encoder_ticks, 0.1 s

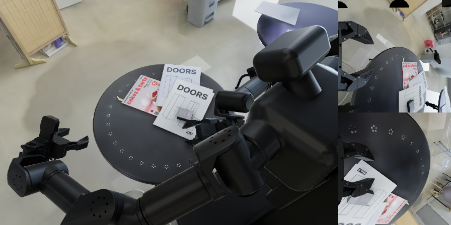R joints -38 -25 83 -125 -70 64 -66, 292 67 29, 58 31 -76, 79 -46 41, 56. L joints -46 65 -44 -55 29 -3 -69, 539 444 139, 41 -58 -71, -88 -46 -13, 76. Camera -59 484 981, 43 -38 -82, -66 -75 0
1621,1762,2991,628,1250,2777,1300,56,1522,2785,1544,1419,2376,2009,1259,76

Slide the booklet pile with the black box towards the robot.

1617,1772,2991,642,1253,2777,1306,55,1522,2785,1544,1419,2376,2009,1259,76
